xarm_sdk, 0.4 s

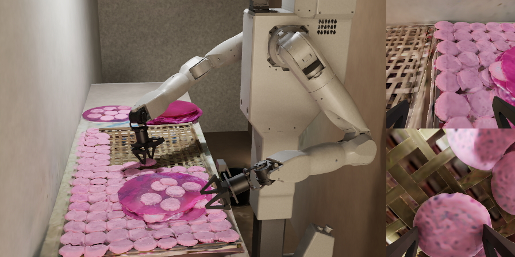R 547 -163 43, -18 11 -98, 54 84 -1, 67. L 361 474 179, 92 4 -38, 4 -100 0, 89. Camera 547 1796 909, -10 -93 -34, -99 11 0
right.set_servo_cartesian([546.8, -163.3, 43.4, -179.6, -11.9, 147.0])
right.set_gripper_position(630)
left.set_servo_cartesian([361.1, 474.1, 178.6, -179.8, -67.6, 2.1])
left.set_gripper_position(842)

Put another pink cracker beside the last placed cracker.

right.set_servo_cartesian([546.5, -165.7, 34.1, -179.6, -12.0, 147.2])
right.set_gripper_position(613)
left.set_servo_cartesian([361.0, 474.2, 178.6, -179.8, -67.6, 2.1])
